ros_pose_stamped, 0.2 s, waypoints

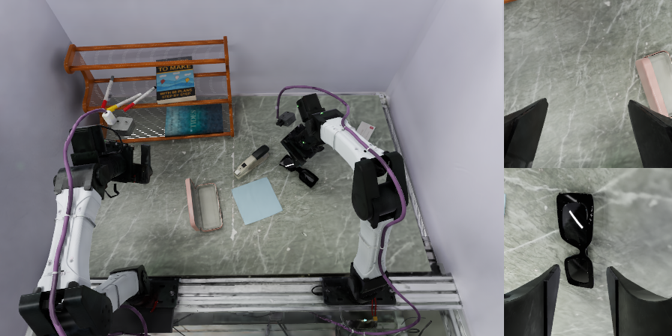R 409 -172 84, 26 23 -94, 71 -70 2, 48. L 297 319 216, 69 -12 -71, -17 -99 0, 91. Camera -135 4 952, 50 -1 -86, -1 -100 1
right_pose: {position: {x: 0.4095, y: -0.1725, z: 0.0840}, orientation: {x: -0.907, y: -0.381, z: -0.168, w: 0.058}}
right_gripper: {position: 0.0475}
left_pose: {position: {x: 0.2969, y: 0.3187, z: 0.2159}, orientation: {x: 0.921, y: -0.078, z: 0.379, w: 0.034}}
left_gripper: {position: 0.0908}

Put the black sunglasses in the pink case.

right_pose: {position: {x: 0.4064, y: -0.1698, z: 0.0772}, orientation: {x: -0.906, y: -0.384, z: -0.165, w: 0.069}}
right_gripper: {position: 0.0476}
left_pose: {position: {x: 0.2970, y: 0.3187, z: 0.2162}, orientation: {x: 0.921, y: -0.078, z: 0.380, w: 0.034}}
left_gripper: {position: 0.0914}
